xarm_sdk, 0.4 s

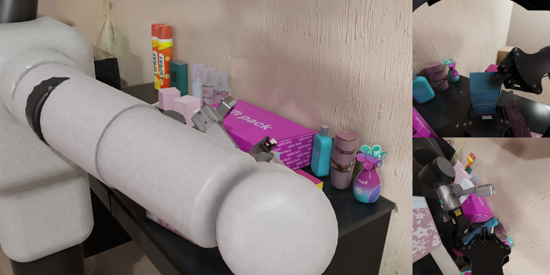R 424 -93 173, 69 70 -20, 60 -40 69, 0. L 447 -95 67, 47 -80 -37, -87 -50 0, 58. Camera -118 -704 559, 51 76 -41, 83 -56 0
right.set_servo_cartesian([424.2, -93.1, 172.8, 106.0, -44.1, 123.9])
right.set_gripper_position(0)
left.set_servo_cartesian([446.9, -95.3, 67.2, -179.5, -68.2, -60.4])
left.set_gripper_position(706)

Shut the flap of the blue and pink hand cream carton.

right.set_servo_cartesian([438.2, -116.1, 152.8, 105.9, -43.8, 123.7])
left.set_servo_cartesian([446.7, -95.1, 66.5, -179.5, -68.1, -60.5])
left.set_gripper_position(577)
